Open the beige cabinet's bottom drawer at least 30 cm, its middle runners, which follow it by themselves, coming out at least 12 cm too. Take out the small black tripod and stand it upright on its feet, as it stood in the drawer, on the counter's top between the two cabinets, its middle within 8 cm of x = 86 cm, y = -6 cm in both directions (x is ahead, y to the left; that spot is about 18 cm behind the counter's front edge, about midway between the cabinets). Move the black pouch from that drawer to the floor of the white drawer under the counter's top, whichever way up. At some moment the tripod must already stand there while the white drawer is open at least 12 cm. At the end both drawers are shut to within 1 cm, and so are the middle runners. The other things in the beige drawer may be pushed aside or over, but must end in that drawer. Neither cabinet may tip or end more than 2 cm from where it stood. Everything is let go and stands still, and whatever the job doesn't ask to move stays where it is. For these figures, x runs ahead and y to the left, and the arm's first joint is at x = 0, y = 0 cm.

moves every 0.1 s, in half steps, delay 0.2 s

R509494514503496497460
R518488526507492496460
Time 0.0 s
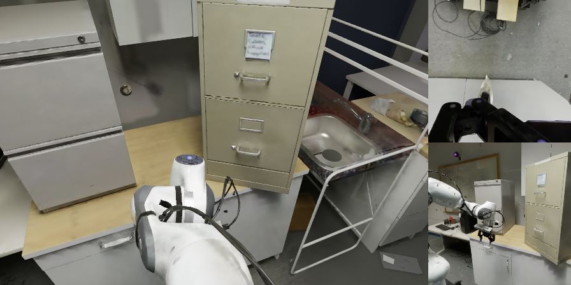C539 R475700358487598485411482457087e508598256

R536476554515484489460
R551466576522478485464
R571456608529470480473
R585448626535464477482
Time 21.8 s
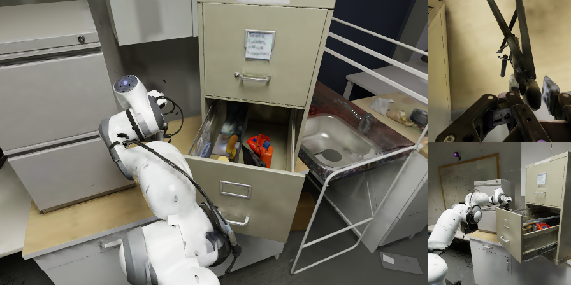C539 R441667464503588548400503501033e484627323

R496520533497500505490
R497506524497500505490
R497496518
R498490513
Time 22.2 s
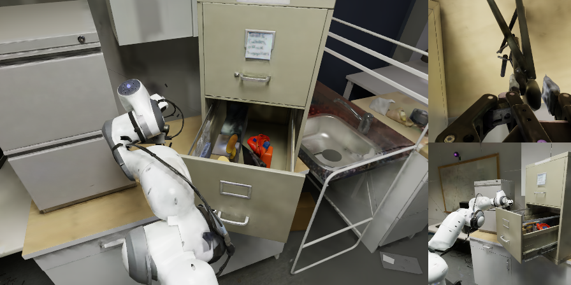C539 R441674469503589546400503501033e482636328

R499490511500500506490e495520510
R500492508500500506490
R500492506500500506490
R500492506
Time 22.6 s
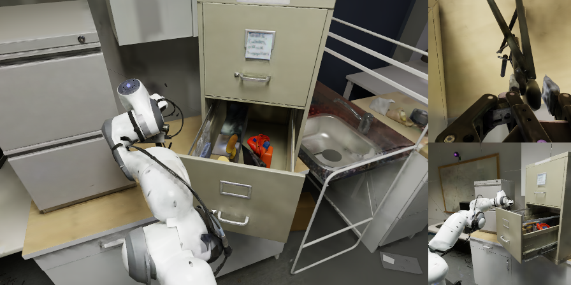C539 R440674470503589545400503501033e481639330

R499492504
R499494503
R500496500
hold
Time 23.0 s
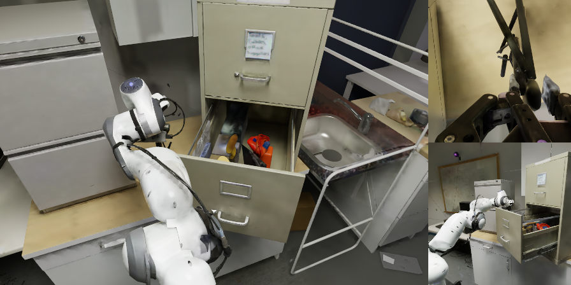C539 R440673470501589545400501501033e481640330

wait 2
R502508499
R500516500497500499490
R500530500496500499490e499508504
R500540500
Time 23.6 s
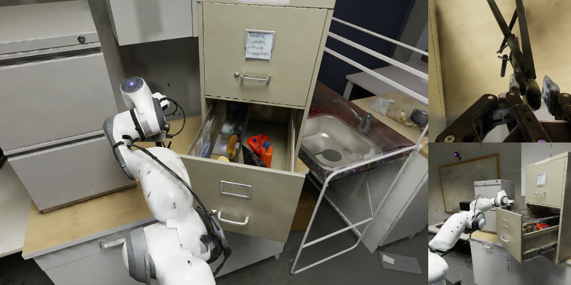C539 R440673471501589545400500501033e481640331

R500546500494500500490
R500548500494500500490
R500542500
R500534500496500501490
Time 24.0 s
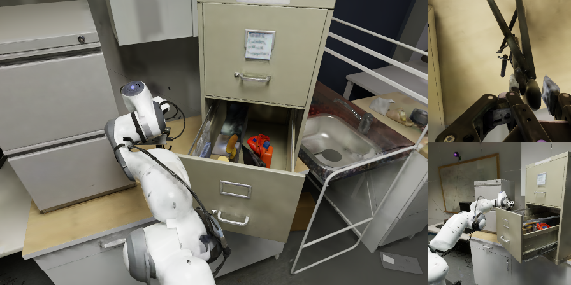C539 R440679470501590543400501501033e480642331

R502520499498500501533
R503508501499500503533
R502506499498500501533
R502508499498500501525
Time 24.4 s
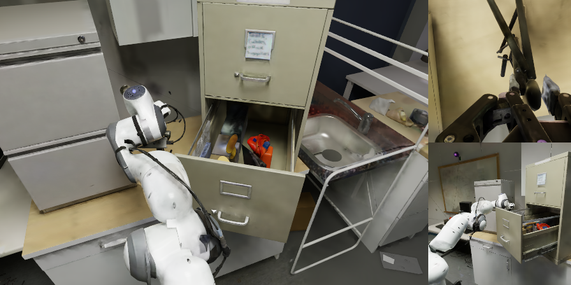C539 R440683470501591541400501501036e480643332

R502510499498500501517
R502512499498500501509
R502512499
R502508499
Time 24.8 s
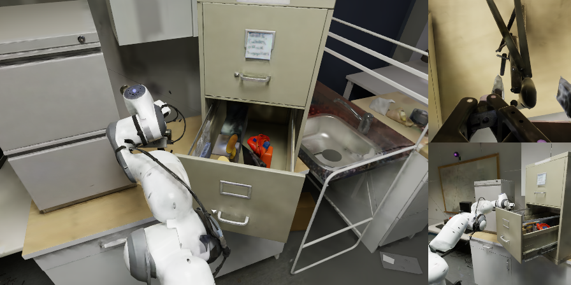C539 R440683471501591541400501501065e480643332

R502504499
hold
hold
hold
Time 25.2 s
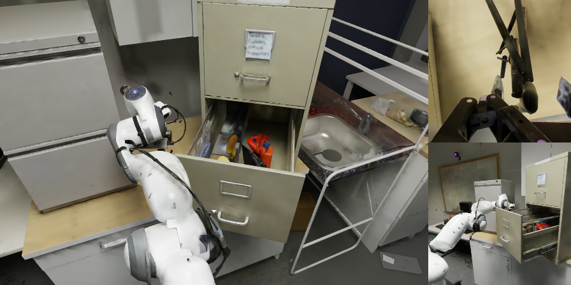C539 R441684471501592540400501501065e480644332

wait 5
R498484492
R498470486
R499436471
R501410456
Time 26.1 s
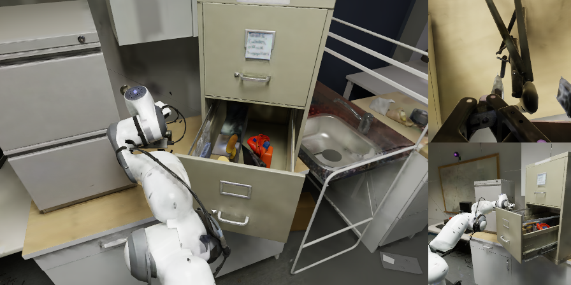C539 R440683470501591540400500501065e480643332

R496410426503490491500
R495434418502488487500
R492448385507476477500
R488462353514464464500
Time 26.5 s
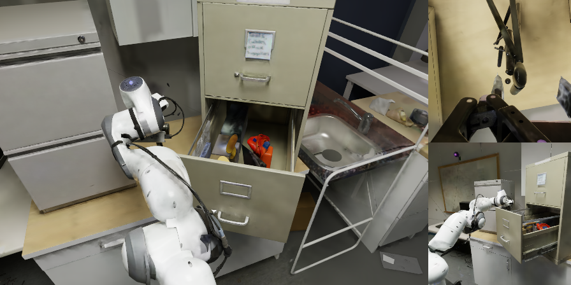C539 R439672467500591542400500499065e481636328

R486472320519454454500
R485518291516448445476
R490596266508446437476
R492686272504444432479
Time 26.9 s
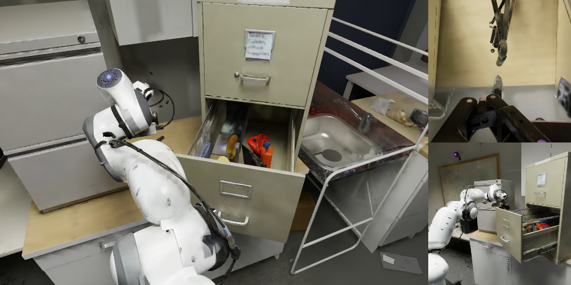C539 R432650455500583556402512483064e484618313

R491740283505440429488
R495782301503440430500
R499800314503444434500
R497782335505446442500
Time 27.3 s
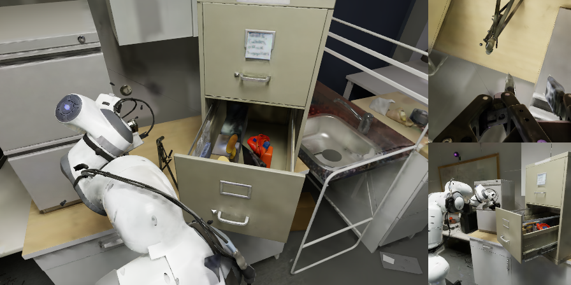C539 R424652434506574567416540463041e487605293

R484716367515446453500
R472660389521446460500
R461636403524446463500
R453634410524446463500
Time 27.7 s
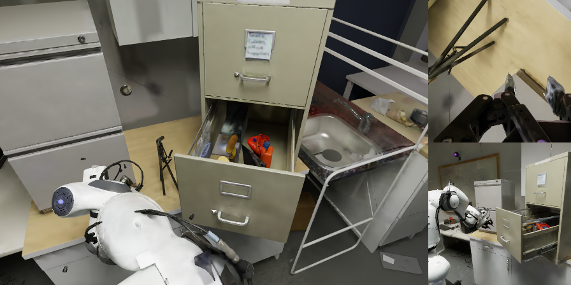C539 R421694410510569572448565444041e487603287

R446640414522446464500
R445644419522448464500
R443644424522450464500
R443632432522454468500
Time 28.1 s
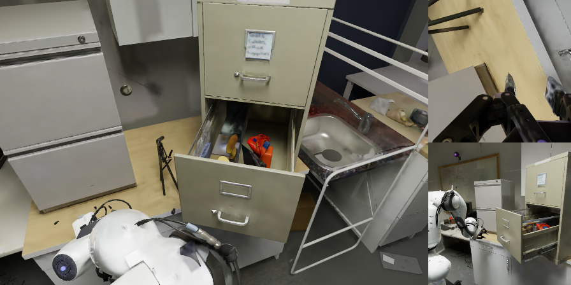C539 R415716395502559580482579442041e484604289

R446620439520456471500
R455592457517466480500
R462566472513474488500
R473534487509484495500
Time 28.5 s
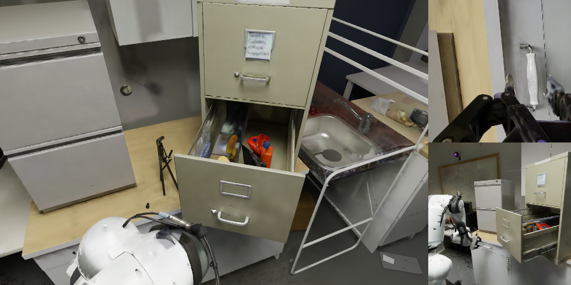C539 R409737383493552585512585449041e476609296

R479512498506492500500
R483498505506496505500
R483492507504496505500
R485494507504496505500
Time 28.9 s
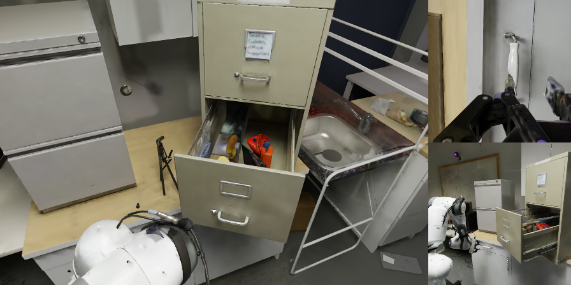C539 R407744380489551586521585452041e472613299

R485494507504496505500
R487494506504498505500
R491498505
R494500502
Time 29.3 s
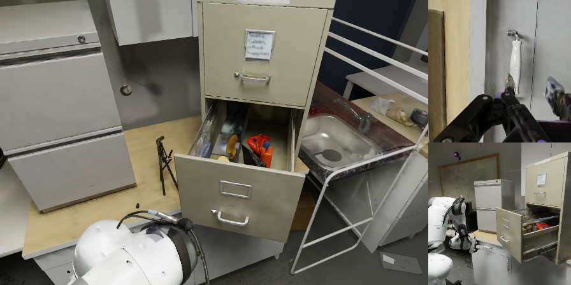C539 R406744380488549586521586453041e472613299

hold
hold
hold
hold
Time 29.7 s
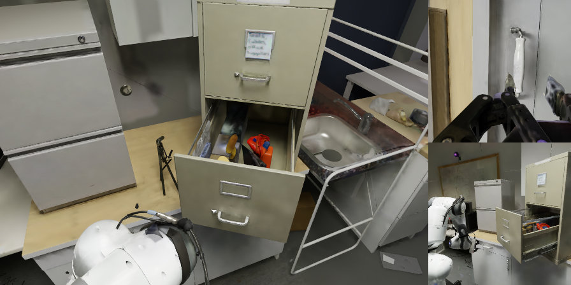C539 R405743380487548586520587454041e471613299

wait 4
R500506513
R496512522
R491528547
R485544565
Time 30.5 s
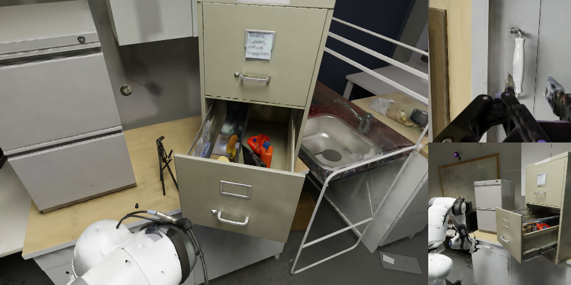C539 R405744381487548587520587455041e471614300

R482556583
R479566594
R480566590
R482564583494500500500
